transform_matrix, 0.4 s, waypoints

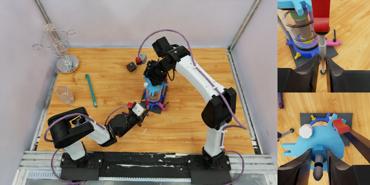R 346 -44 197, 15 49 -86, 96 -28 0, 26. L 231 -9 114, 71 -70 -6, -70 -71 -5, 10. Camera -163 7 962, 50 3 -86, 2 -100 -2
right matrix: 0.236 0.961 0.146 0.346 0.825 -0.277 0.492 -0.044 0.513 0.004 -0.858 0.197; gripper: 0.026
left matrix: 0.009 -0.705 0.710 0.231 -0.082 -0.708 -0.702 -0.009 0.997 -0.052 -0.064 0.114; gripper: 0.010

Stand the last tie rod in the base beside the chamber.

right matrix: 0.235 0.962 0.138 0.346 0.831 -0.273 0.485 -0.044 0.504 0.000 -0.864 0.192; gripper: 0.000
left matrix: -0.026 -0.713 0.701 0.232 -0.059 -0.699 -0.713 -0.012 0.998 -0.060 -0.024 0.122; gripper: 0.000
